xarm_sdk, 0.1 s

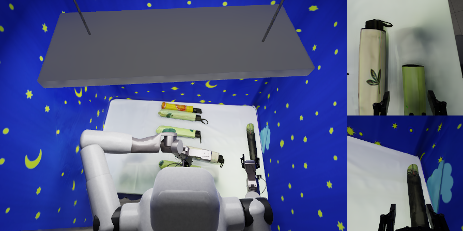R 278 -408 79, 91 -24 -33, -13 -93 33, 55. L 252 -87 97, -12 -40 -91, -97 26 2, 70. Camera -12 22 1142, 47 -2 -88, -6 -100 -1
right.set_servo_cartesian([277.5, -407.6, 79.0, 134.7, -62.4, 33.7])
right.set_gripper_position(667)
left.set_servo_cartesian([252.0, -86.6, 96.6, 179.0, -24.5, -104.6])
left.set_gripper_position(842)

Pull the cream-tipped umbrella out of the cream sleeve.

right.set_servo_cartesian([298.2, -390.5, 87.3, 127.2, -61.3, 41.8])
right.set_gripper_position(677)
left.set_servo_cartesian([285.7, -130.9, 101.6, 179.9, -23.9, -105.9])
left.set_gripper_position(850)
